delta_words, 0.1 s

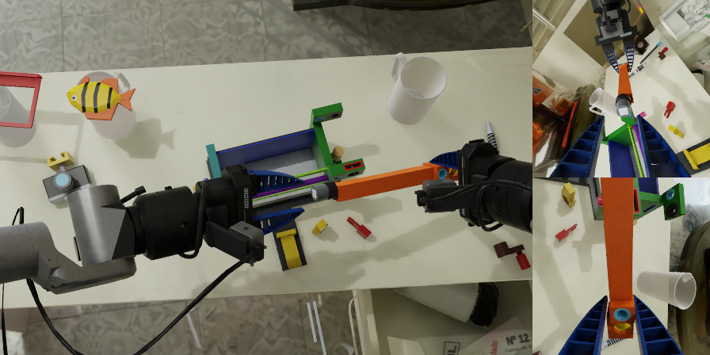R 274 972 291, -37 83 41, -9 -47 88, 31. L 40 897 234, 91 30 27, 1 64 -77, 40. Camera 1125, 0 96 28, 100 0 0

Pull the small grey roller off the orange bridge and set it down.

R right 0 tipaway 0 close 20 L right 6 down 4 away 1 tipnear 5 ccw 1 tipright 2 open 1
